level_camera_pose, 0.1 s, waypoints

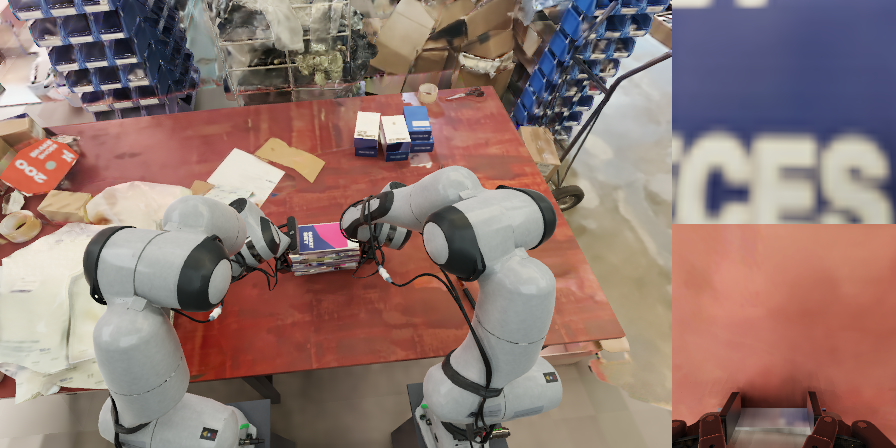R 56 1080 605, -29 96 -4, 12 0 -99, 60. L -179 1072 576, 29 96 5, 12 2 -99, 58. Camera 1090, -2 83 56, 100 2 0
R514770401471596496512500401060 L455768394529596505512502401058

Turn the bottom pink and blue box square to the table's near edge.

R507766398469595496510500400059 L463765395532595503507501400058
